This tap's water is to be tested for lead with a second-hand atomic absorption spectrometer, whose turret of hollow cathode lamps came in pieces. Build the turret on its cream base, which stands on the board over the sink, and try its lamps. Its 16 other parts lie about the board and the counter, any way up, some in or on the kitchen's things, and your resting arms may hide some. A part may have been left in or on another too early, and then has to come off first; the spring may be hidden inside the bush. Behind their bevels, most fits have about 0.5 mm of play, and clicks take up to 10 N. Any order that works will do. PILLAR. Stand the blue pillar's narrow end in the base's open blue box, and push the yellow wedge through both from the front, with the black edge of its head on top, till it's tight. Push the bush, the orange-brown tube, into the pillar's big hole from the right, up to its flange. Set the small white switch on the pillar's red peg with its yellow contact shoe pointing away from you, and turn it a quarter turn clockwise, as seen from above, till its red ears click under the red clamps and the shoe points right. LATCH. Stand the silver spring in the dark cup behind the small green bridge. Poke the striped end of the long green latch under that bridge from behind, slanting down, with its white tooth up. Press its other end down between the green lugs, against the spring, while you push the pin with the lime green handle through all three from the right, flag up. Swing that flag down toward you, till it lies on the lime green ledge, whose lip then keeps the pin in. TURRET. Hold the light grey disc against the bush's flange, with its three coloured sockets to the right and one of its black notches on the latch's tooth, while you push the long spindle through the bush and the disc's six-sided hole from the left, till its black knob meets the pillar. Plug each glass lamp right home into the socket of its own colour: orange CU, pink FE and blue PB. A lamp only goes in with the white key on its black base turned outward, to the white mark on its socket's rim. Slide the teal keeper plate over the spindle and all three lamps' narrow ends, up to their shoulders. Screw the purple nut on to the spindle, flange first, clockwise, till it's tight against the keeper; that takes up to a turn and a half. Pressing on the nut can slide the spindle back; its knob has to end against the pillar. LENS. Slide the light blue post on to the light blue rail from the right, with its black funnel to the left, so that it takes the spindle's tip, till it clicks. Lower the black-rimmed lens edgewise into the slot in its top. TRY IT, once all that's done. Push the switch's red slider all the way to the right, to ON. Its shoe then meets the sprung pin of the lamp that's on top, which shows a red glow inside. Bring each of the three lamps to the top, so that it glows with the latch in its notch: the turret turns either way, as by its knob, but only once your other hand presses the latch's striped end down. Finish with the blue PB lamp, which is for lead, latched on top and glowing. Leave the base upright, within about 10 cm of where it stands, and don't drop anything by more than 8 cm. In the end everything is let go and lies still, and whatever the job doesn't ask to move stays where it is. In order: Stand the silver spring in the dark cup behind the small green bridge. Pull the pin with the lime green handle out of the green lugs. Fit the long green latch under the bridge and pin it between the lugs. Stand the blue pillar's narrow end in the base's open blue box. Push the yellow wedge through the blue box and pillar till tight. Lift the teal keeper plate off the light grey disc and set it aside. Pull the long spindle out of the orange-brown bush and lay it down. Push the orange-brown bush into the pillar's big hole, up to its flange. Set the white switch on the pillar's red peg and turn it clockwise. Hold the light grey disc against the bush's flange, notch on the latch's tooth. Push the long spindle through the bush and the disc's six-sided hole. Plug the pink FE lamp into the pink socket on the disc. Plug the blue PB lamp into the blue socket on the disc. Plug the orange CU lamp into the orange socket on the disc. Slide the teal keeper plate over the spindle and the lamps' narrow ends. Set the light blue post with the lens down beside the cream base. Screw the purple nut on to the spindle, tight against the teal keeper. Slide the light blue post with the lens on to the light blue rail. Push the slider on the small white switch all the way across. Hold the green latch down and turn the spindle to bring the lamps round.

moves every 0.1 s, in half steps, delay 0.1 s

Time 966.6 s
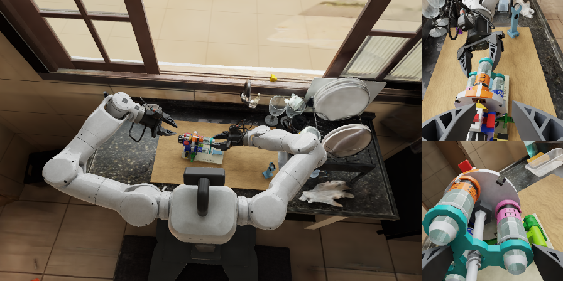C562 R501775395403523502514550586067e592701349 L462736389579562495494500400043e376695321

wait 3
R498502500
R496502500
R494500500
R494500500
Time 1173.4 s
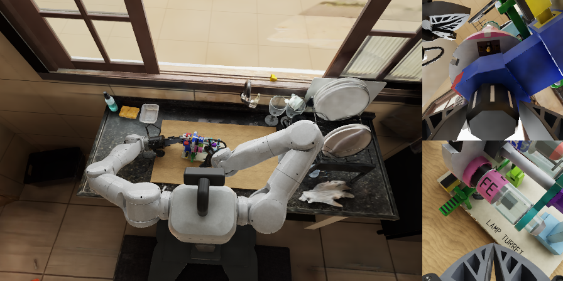C562 R496777372470585544583500556000e580678350 L465773398599484505510581558056e388736333

R474504498500510500500
R468504498502510500500
R466504496502510502500
R468504498502510502500
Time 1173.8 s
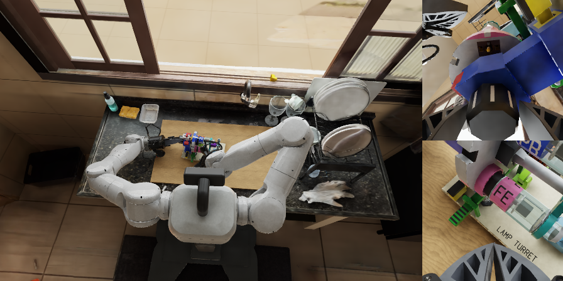C562 R491778371473584547586500550000e573679354 L465773398599484505510581558056e388736333

R470504498502510500500
R476502498502508500500
R474504498502508502500
R474506500500510502500
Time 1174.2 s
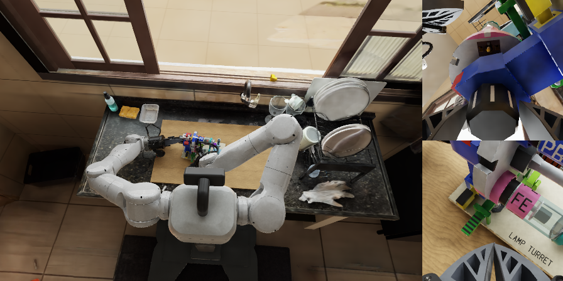C562 R486778371475583550590500544000e565681358 L465773398599484505510581558056e388736333

R474508500500508500500
R476506502502508500500
R478504500502508502500
R480504499500506502500 Le499508492
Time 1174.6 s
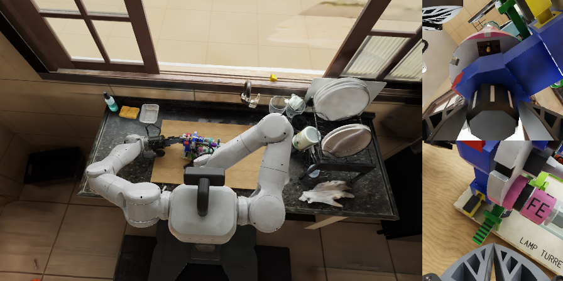C562 R481780371478582552592500538000e558683360 L465773398599484505510581558056e388736333

R484504499500506500500 Le499508492
R484504501500506500500
R486504499
R492506503
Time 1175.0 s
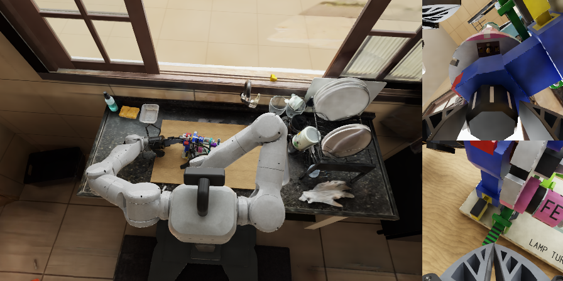C562 R478780371480582553594501535000e554685361 L465774397599485505510581558056e388737332

R496506506
R496508506
R496508506
R496508504
